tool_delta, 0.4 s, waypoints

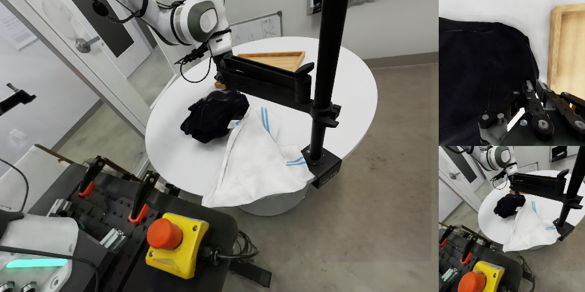R -91 417 638, -4 100 -4, 59 6 81, 10. Camera 451, -25 74 62, 95 32 0

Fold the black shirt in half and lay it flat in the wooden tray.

R497500412459499498490
